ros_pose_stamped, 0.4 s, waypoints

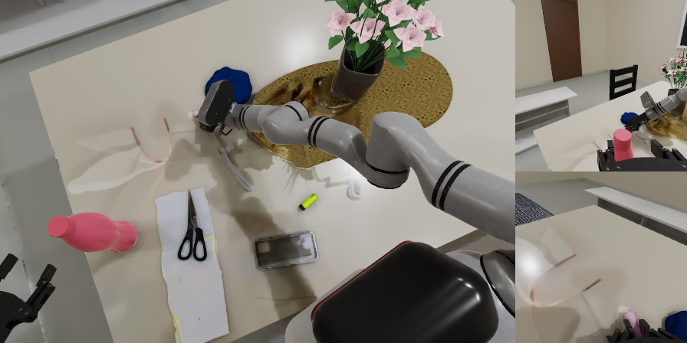R 576 -29 23, 64 32 -70, 54 -83 11, 17. L 371 353 336, 62 -69 -37, -75 -66 0, 58. Camera 192 62 873, 20 -14 -97, -57 -82 0
right_pose: {position: {x: 0.5756, y: -0.0293, z: 0.0229}, orientation: {x: -0.878, y: -0.281, z: -0.383, w: 0.060}}
right_gripper: {position: 0.0168}
left_pose: {position: {x: 0.3706, y: 0.3530, z: 0.3362}, orientation: {x: 0.756, y: -0.339, z: 0.510, w: 0.231}}
left_gripper: {position: 0.0578}

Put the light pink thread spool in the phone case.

right_pose: {position: {x: 0.5714, y: -0.0308, z: 0.0326}, orientation: {x: -0.879, y: -0.278, z: -0.382, w: 0.061}}
right_gripper: {position: 0.0033}
left_pose: {position: {x: 0.3707, y: 0.3529, z: 0.3359}, orientation: {x: 0.756, y: -0.339, z: 0.510, w: 0.230}}
left_gripper: {position: 0.0582}
